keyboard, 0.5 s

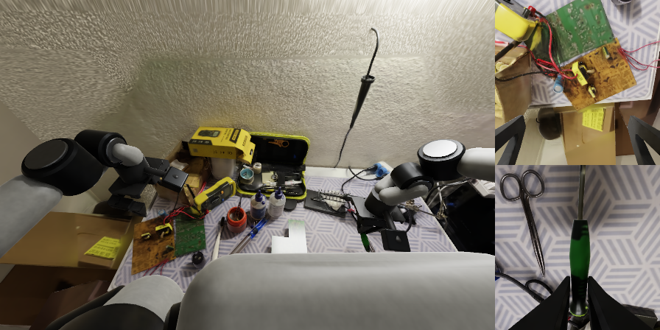R 317 496 232, -1 99 -15, -99 1 12, 15. L -237 393 267, -1 100 1, -18 1 -98, 90. Base. Camera 592, 0 72 69, 100 0 0

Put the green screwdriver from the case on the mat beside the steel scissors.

R> d2 f47 s9 k1 q6 j1 x15 L> x1
